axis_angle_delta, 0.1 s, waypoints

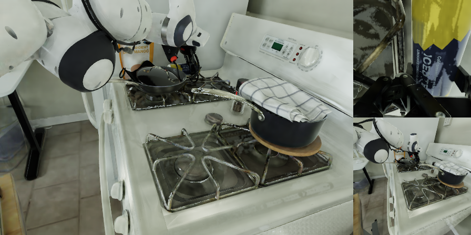R 863 322 41, 42 22 -88, 30 88 37, 57. Camera 229 -367 366, 54 65 -54, 79 -61 5

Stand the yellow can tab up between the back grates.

position: -0.8 -0.4 5.2; rotation: 0.45 0.65 -0.61 0.3; gripper: 1.7
